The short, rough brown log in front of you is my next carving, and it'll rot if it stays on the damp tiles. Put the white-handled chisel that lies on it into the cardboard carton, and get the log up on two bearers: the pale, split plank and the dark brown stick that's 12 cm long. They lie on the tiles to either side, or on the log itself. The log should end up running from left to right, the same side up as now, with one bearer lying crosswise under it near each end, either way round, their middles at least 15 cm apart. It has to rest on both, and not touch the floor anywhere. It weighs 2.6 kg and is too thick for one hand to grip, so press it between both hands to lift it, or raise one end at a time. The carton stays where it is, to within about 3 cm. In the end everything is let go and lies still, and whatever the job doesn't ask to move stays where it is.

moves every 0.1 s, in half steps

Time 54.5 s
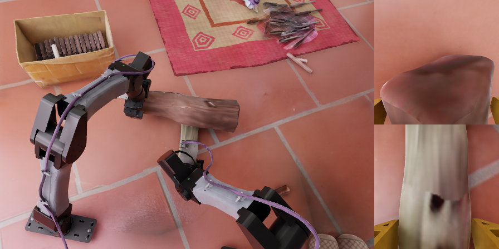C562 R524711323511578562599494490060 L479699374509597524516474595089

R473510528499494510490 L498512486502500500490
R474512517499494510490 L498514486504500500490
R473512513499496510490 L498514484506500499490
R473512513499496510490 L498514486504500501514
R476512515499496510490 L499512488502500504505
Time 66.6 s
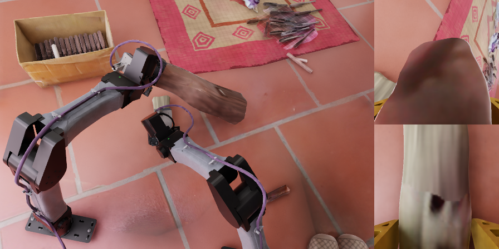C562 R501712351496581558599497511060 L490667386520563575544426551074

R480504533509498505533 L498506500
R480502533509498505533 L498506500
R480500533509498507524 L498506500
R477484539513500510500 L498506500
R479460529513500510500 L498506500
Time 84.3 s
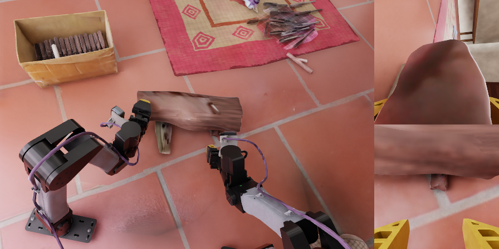C562 R552699334496560580600500505045 L482693365520522595517403518074

L497534492498504480490
L499528492498506484490
L501522492496506486490
L501520492496506486520
L501520492494506487520
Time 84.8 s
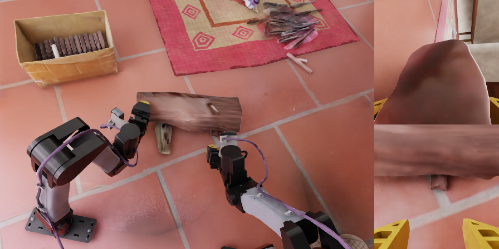C562 R552699334496560580600500505045 L482697364520522595520404518084

L501518492494506487518
L505498495498502468500
L507498495497502464500
L507498495497502464500
L505498495497500464500
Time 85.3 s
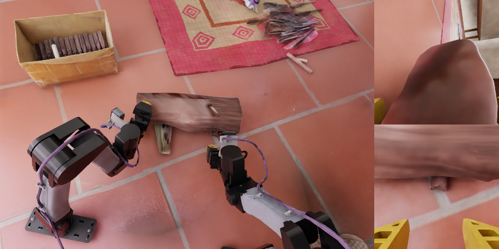C562 R552699334496560580600500505045 L481698364520524595526405518093

L507498495497502464500
L505498495497500462500
L489496491497500462500
L470496486497500462500
L449494478497502462500
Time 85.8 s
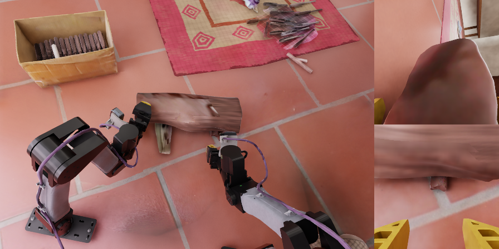C562 R552699334496560580600500505045 L481698363523524594527405517093

L431490476497498462500
L437488482497494462500
L432470488492488465500
L422454492486486466500
L423442494482482468500
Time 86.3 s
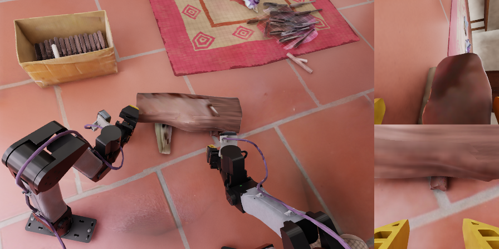C562 R552699334496560580600500505045 L468699359524533591531408525093

L440434502484482466500
L481428508497488460500
L502430514506490455500
L509430523516490452500
L510418533522486449500
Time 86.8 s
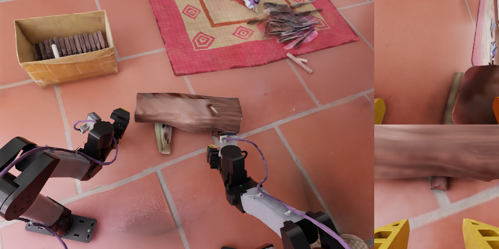C562 R552699334496560580600500505045 L462702354520548585537416539093

L513406539527486446500
L511408537527484446500
L513408537528484448500
L515410536528486450500
L514418532527488454500
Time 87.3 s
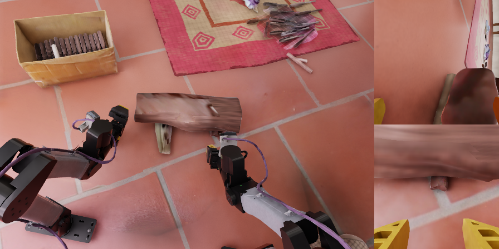C562 R551699334496560580600500505045 L462698356521545587530413538093

L511430527523490459500
L511442521520490465500
L510450517517492472500
L508458513515494476500
L507468509512496482500
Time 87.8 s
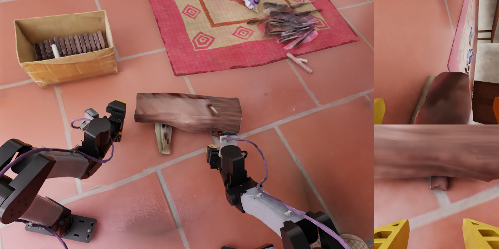C562 R551699334496560580600500505045 L463693358523537590517407533093

L505476507509498489500
L502488504505500495500
L502494502
hold
hold
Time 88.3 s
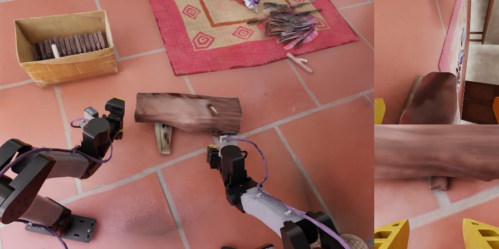C562 R551699334496560580600500505045 L463690359524532592513405530093

L500504498
L498504498
L500504498
L500504498
L500504498
L498504498
L498504498
L500504498
L500504498
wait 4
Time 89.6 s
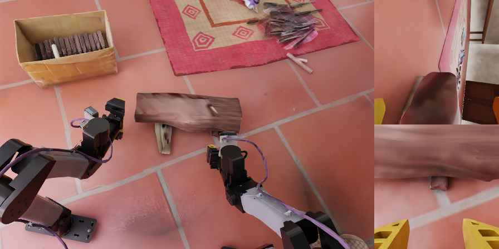C562 R551699334496560580600500505045 L463690359524532592513405530093

hold
hold
L500504498
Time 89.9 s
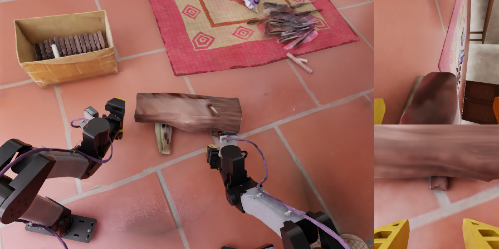C562 R551699334496560580600500505045 L463690359524532592513405530093

done
